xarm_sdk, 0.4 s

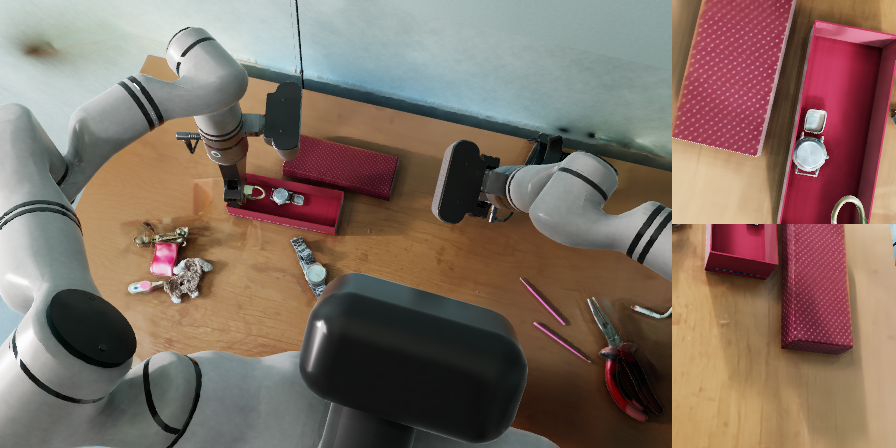R 433 -65 99, 38 25 -89, 92 3 40, 23. L 347 269 72, -1 1 -100, -97 -24 1, 22. Camera -26 13 1010, 35 10 -93, 27 -96 0
right.set_servo_cartesian([433.5, -65.3, 98.9, 155.7, -12.7, 97.6])
right.set_gripper_position(305)
left.set_servo_cartesian([346.8, 268.9, 71.8, 179.7, 0.4, -76.2])
left.set_gripper_position(290)

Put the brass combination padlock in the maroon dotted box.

right.set_servo_cartesian([433.3, -65.3, 98.8, 155.7, -12.7, 97.6])
right.set_gripper_position(292)
left.set_servo_cartesian([359.7, 264.9, 47.9, 179.8, 0.4, -86.4])
left.set_gripper_position(0)
